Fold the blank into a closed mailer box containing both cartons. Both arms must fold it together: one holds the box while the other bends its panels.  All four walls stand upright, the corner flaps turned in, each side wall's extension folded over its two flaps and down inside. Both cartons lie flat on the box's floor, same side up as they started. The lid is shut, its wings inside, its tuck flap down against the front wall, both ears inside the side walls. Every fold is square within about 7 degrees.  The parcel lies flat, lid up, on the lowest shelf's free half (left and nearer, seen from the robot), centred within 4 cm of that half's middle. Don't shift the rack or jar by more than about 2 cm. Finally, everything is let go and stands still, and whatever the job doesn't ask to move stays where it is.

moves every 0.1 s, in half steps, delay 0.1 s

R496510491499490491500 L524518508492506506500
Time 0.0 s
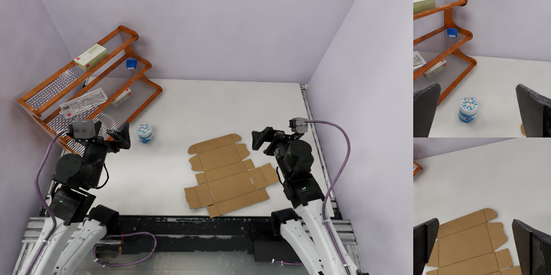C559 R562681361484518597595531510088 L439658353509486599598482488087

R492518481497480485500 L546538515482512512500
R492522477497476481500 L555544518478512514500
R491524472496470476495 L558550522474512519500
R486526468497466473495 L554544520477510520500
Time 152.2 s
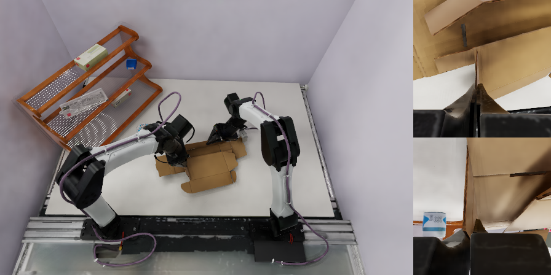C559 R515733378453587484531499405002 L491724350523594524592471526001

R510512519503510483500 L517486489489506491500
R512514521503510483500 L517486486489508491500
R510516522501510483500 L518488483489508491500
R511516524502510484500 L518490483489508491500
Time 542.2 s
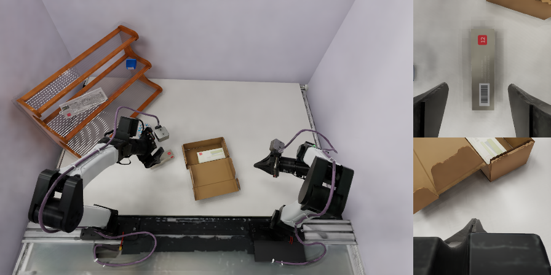C559 R559722349409529529531500595000 L463727362557574536552502415069

L491510504479494530500
L498504508482496527500
L503502512483496528500
L498502508479494530500
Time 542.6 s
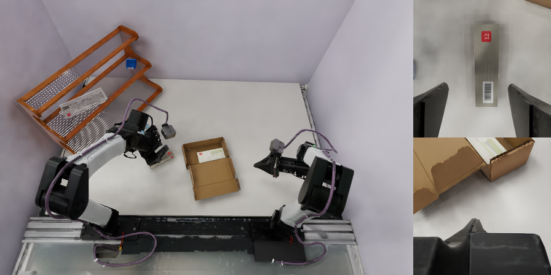C559 R559722349409529529531500595000 L463728364546584530552502414069

L498502508480494528500
L496502505484494520500
L491504497489494512500
L491504494493494507500
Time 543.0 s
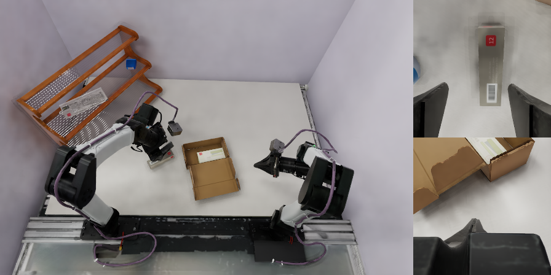C559 R559722349409529529531500595000 L463728365536590524552502414069

L496502498495496503500
L501500502497496502500
hold
hold
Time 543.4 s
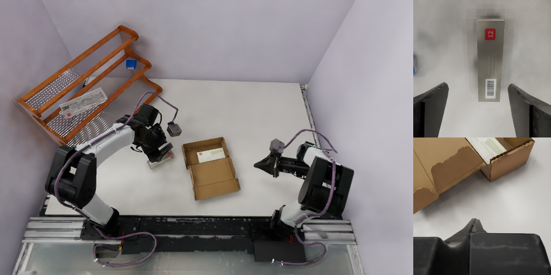C559 R559722349409529529531500595000 L462729364534591523553502415069

hold
hold
hold
hold
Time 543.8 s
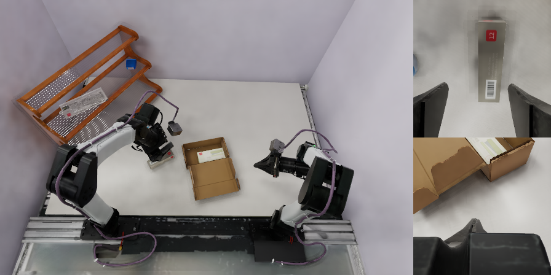C559 R559722349409529529531500595000 L463729365534591523554501416069

L510512501500500500491
L520522501500500500491
L520532501500500500490
L517536503
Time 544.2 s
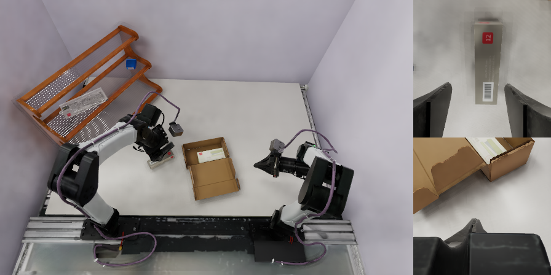C559 R559722349409529529531500595000 L464730364533592521553500415061

L508540504503498498494
L504544502
L499536503
L497522509
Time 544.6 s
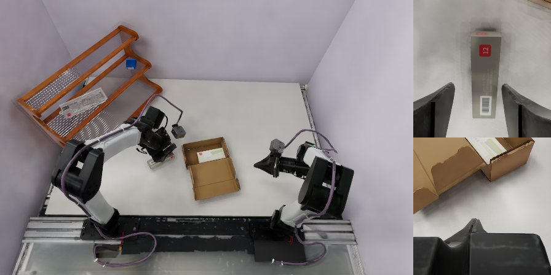C559 R559722349409529529531500595000 L466734365533592522554500416055

L493504514
L489492517
L487484520
L484478527
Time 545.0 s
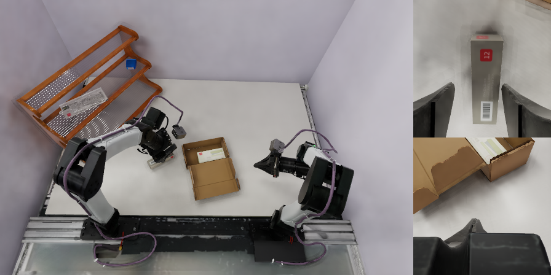C559 R559722349409529529531500595000 L466735366533592522554500416055

L480482528
L479488523
L477496520498506501500
L479498519497506499500
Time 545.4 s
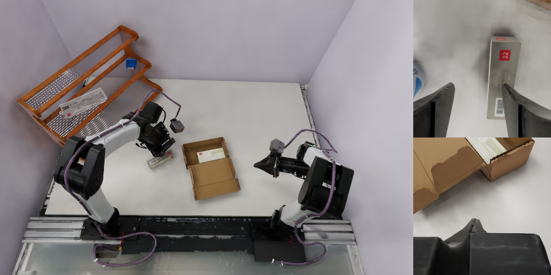C559 R559722349409529529531500595000 L464732370533592524556502417055

L481494508499506498500
L484492494501506497500
L487490484501508497500
L492490484499508496500
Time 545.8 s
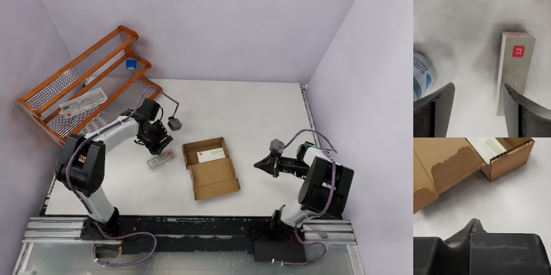C559 R559722349409529529531500595000 L462732372531592523556502417055

L490486481501506494500
L488484479501506494500
L486484476501506494500
L488486474501506494500
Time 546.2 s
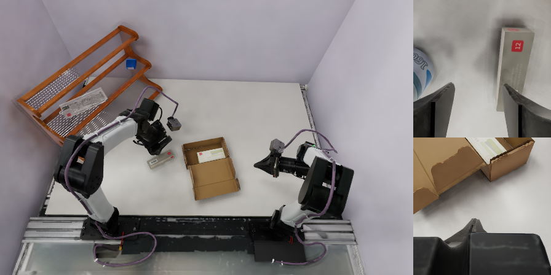C559 R559722349409529529531500595000 L461731371531592523555502417055

L489492476499506496500
L493496478499506496500
L493498483499506496500
L494498484499506496500
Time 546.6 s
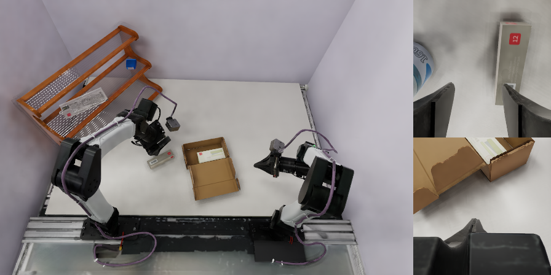C559 R559722349409529529531500595000 L460730370531592523555503416055

L496498486499506496500
L496498486499504496500
L497498488499504496500
L500498493
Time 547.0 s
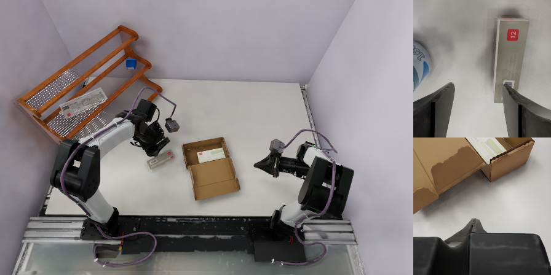C559 R559722349409529529531500595000 L459730369532592522554502416055

hold
hold
hold
hold
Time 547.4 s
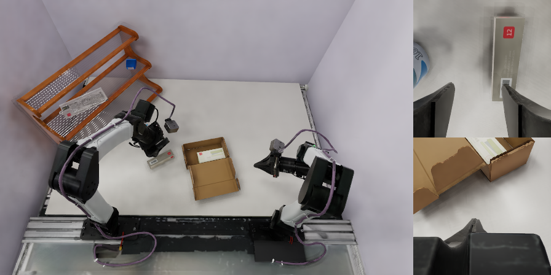C559 R559722349409529529531500595000 L459729368534592522553501415055

hold
L513504487
L527504475
L539504465
L546498467
L536496481506494498500
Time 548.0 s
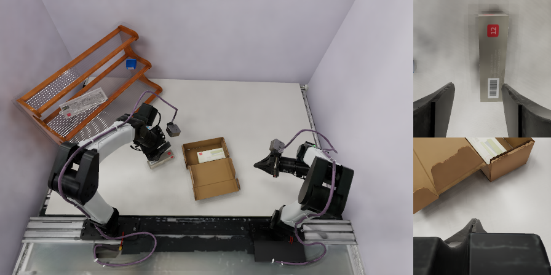C559 R559722349409529529531500595000 L462731364534592519551499414055

L525496491507492500500
L521498496507490503500
L522498497507492503500
L522498497507492503500
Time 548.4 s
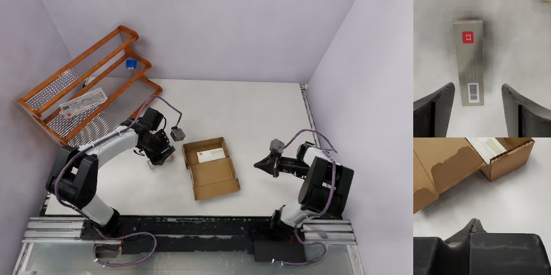C559 R559722349409529529531500595000 L466731360535592519551498414055

L514498500507492503500
L508502504507492503500
L504506509508492502500
L503512512508492502500
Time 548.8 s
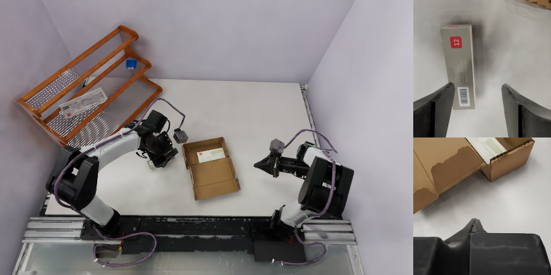C559 R559722349409529529531500595000 L469731358535592518551498414055

L503510512508492502500
L506502516508494502500
L506498516508494502500
L504498514507494503500
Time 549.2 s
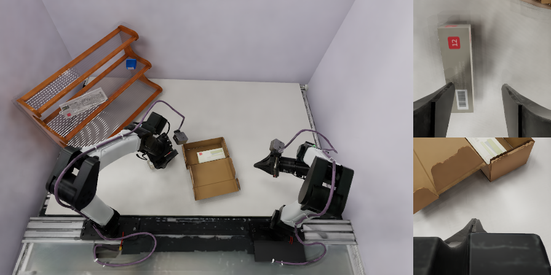C559 R559722349409529529531500595000 L468733357535592519551498414055

L504498514507494503500
L503498512507494503500
L503498512507496503500
L502498511
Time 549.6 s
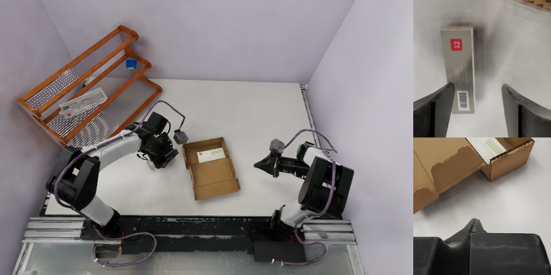C559 R559722349409529529531500595000 L469733358534592521552500415055

L500498507
hold
hold
hold
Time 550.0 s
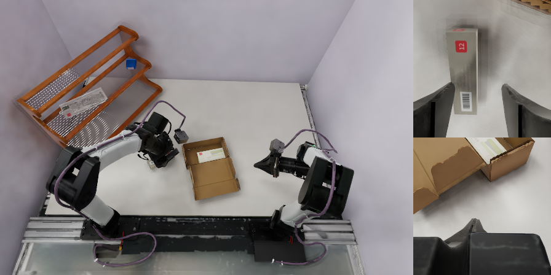C559 R559722349409529529531500595000 L469733359533592523554502416055

hold
L506500498
L508502494
L508508494
L505512497
L501512497
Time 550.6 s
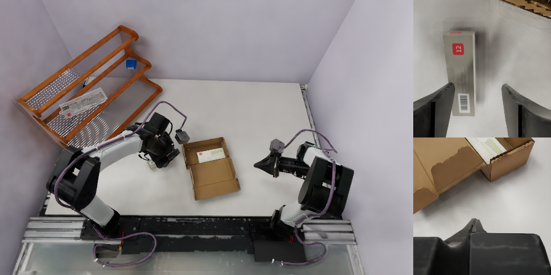C559 R559722349409529529531500595000 L470733359534591523553502415055

L498512497
L492512498
L488512503
L485514510
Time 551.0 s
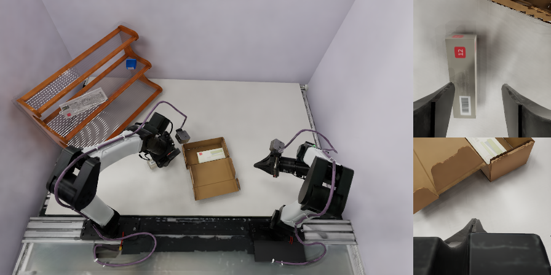C559 R559722349409529529531500595000 L470733360534591524553503415055

L484514513
L482514519
L482510524
L486508526
L490506528
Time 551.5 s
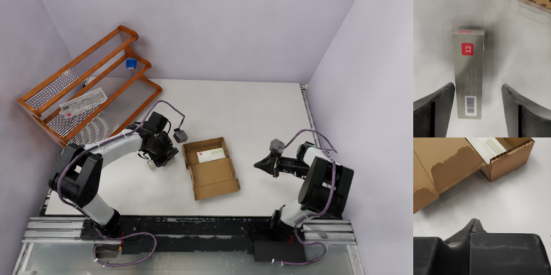C559 R559722349409529529531500595000 L468735361532592523555502416055

L492506527501506497500
L492504527499506496500
L489494531499506496500
L490486535499506496500
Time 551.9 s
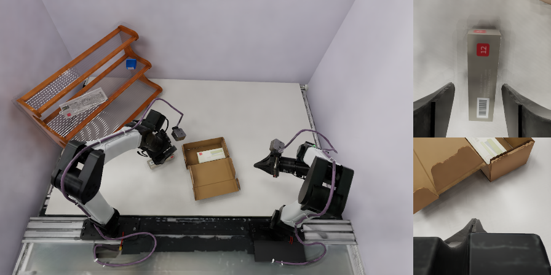C559 R559722349409529529531500595000 L465736364531592523555503417055

L485480524499506496500
L479484509498508497500
L477490491493508497500
L484492487493508497500
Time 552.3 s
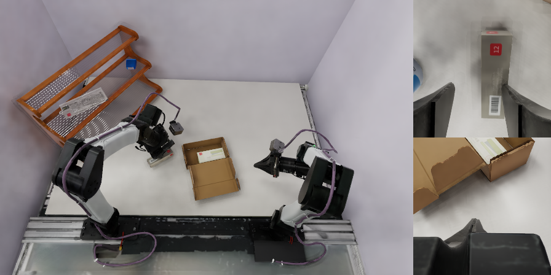C559 R559722349409529529531500595000 L463734369531591526556504417055

L487488487495508496500
L488484489497508495500
L484482491497506495500
L483480489498506494500
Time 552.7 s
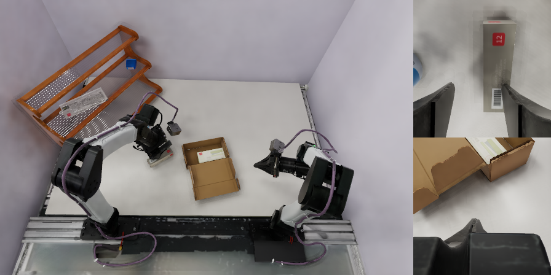C559 R559722349409529529531500595000 L460734368531592524555503417055

L486482490499506496500
L493484490499506496500
L498488489497506495500
L498492489497506495500
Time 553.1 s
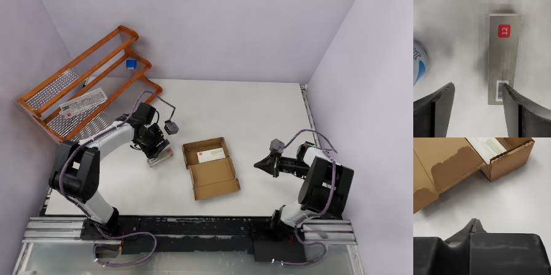C559 R559722349409529529531500595000 L459732368531592525555504417055

L498494489497506495500
L499492491497506495500
L499494491498506497500
L500494493
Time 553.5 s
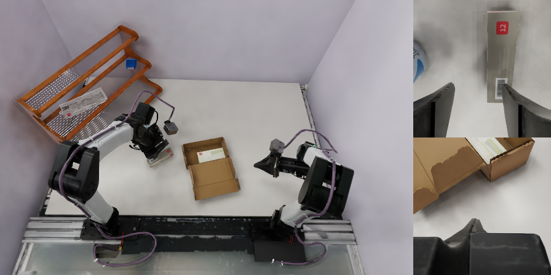C559 R559722349409529529531500595000 L458732368532592523554502416055

L502496496
hold
hold
hold
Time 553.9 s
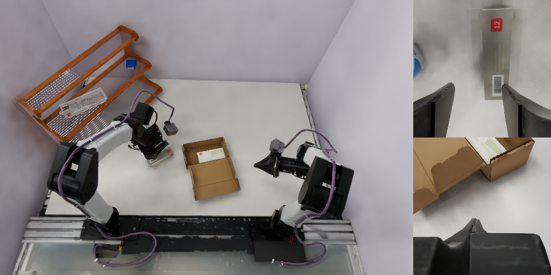C559 R559722349409529529531500595000 L458731367534592522552501415055

hold
L514502500500496500500
L529504497500494500500
L544504495500492500500
L554506495501490502500
L539518501501490502500
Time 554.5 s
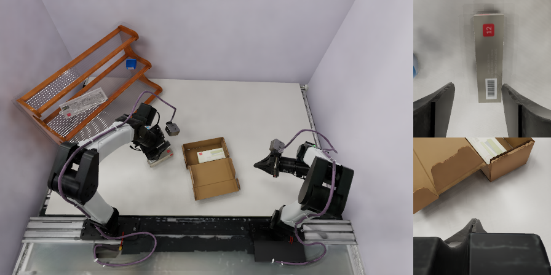C559 R559722349409529529531500595000 L462731365535591521552500415055

L518528509502488503500
L503540515502488503500
L498552511501490504500
L495550503499492506500
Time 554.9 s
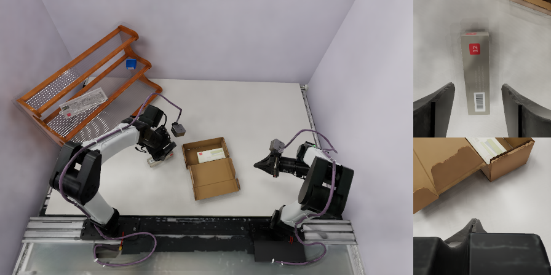C559 R559722349409529529531500595000 L467732365536590523553500415055

L494540502499492506500
L493528504500492507488
L493524504500492507488
L492524503499492506491
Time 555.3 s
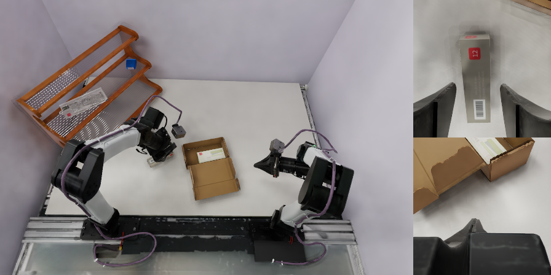C559 R559722349409529529531500595000 L467734366536590523553500415048

L493524500497492507500
L494522499497494507500
L496516498499496506500
L497506499499498503488
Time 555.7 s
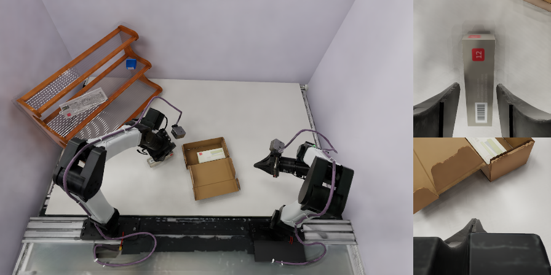C559 R559722349409529529531500595000 L466737366533591523556501417043

L498500501500500500488
L500498500500500500492
hold
hold
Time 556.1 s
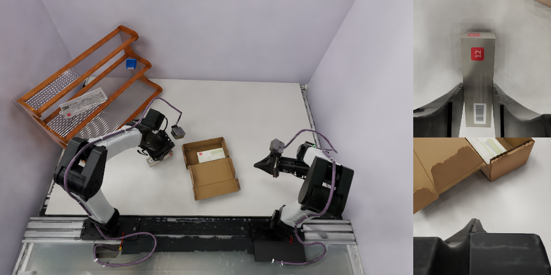C559 R559722349409529529531500595000 L465738366532592524557501418032

hold
L501498502500500500489
L500498500500500500489
L501498502502500499490
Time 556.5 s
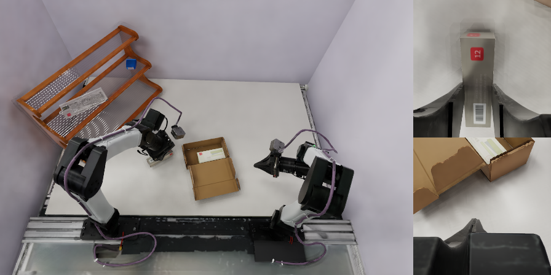C559 R559722349409529529531500595000 L465738366532592524557501418031

L500498500500500500491
L500498500500500500491
L500484500498498497490
L499468498497496495490
L497464492487486487490
L498460487478478478490
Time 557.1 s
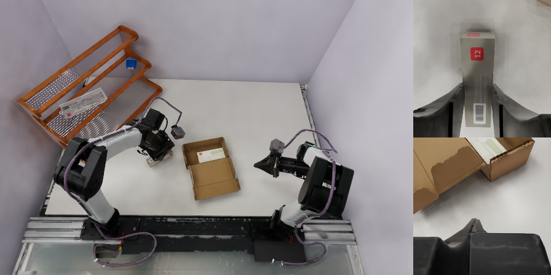C559 R559722349409529529531500595000 L465737365532592523557500418030

L497458485473470470490
L497460481470466465490
L502460477467466462490
L505458475466466460490
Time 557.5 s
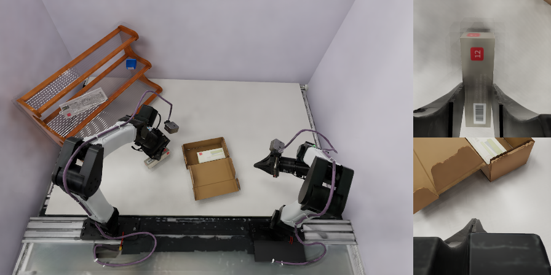C559 R559722349409529529531500595000 L462735364537591517568486428030

L508460476470468455490
L507464474473468453490
L507468471474468450490
L505472463474468450490
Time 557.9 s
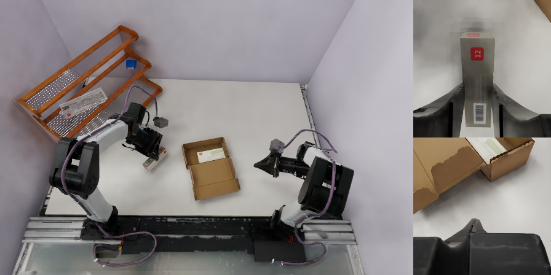C559 R559722349409529529531500595000 L460733362548587513576465445030

L508474466476468449490
L509472470477468448490
L509476475485468448490
L509480475487470448490
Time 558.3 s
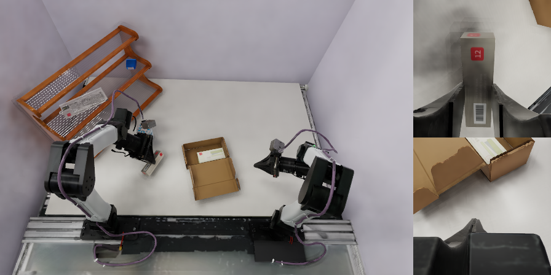C559 R559722349409529529531500595000 L458733357561578512577446466030

L511484476492472448490
L510484479495474448490
L512478492501482458490
L511476495503484462490
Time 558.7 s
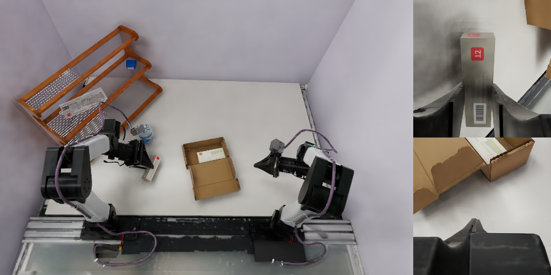C559 R559722349409529529531500595000 L456735352572568517570430484030

L511474498505486463490
L509478492505484463490
L507482488502484463490
L508480490503486465490
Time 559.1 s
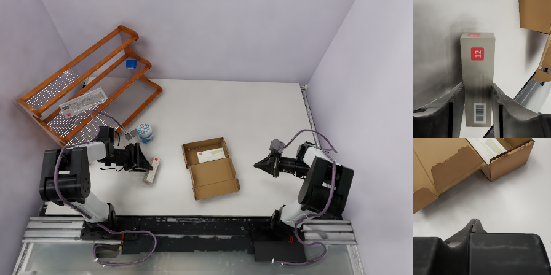C559 R559722349409529529531500595000 L456736350577560523563423491030

L504480492503486465490
L504480492502488470490
L506480494503494476490
L508480497504498481490
